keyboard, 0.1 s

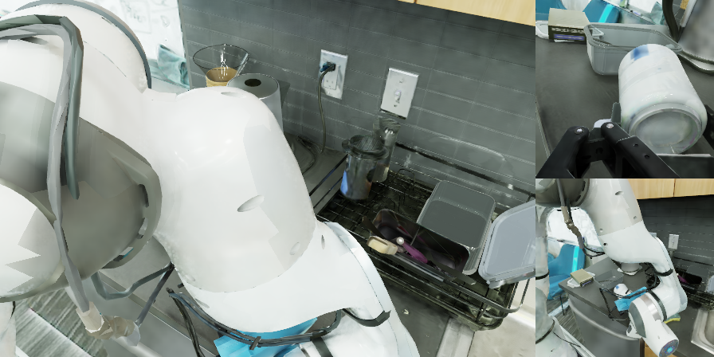R -41 630 423, -42 21 88, 88 -14 45, 71. Camera 695, 0 66 75, 100 0 0

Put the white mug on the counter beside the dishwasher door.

> f6 x40
